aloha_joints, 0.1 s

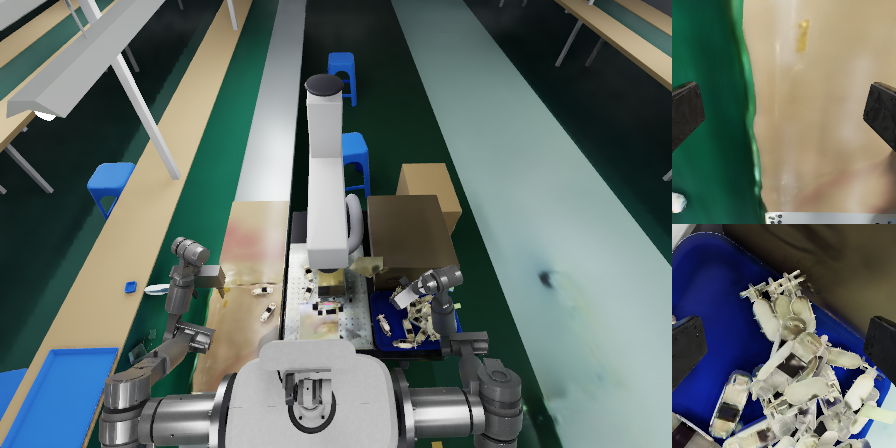R joints 138 -77 -98 -115 22 137 -16, 449 -327 127, 38 -1 -92, 52 -83 22, 94. L joints -124 -85 107 -110 -23 141 -29, 469 429 110, -3 1 -100, 0 -100 -1, 94. Camera -119 -42 1262, 63 -2 -78, -3 -100 0
[-2.164, -1.475, 1.876, -1.928, -0.395, 2.469, -0.514, 1.00, 2.407, -1.344, -1.704, -2.010, 0.382, 2.397, -0.285, 1.00]

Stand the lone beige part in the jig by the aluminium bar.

[-2.164, -1.475, 1.876, -1.928, -0.395, 2.469, -0.514, 1.00, 2.356, -1.470, -1.696, -2.010, 0.169, 2.378, -0.356, 1.00]
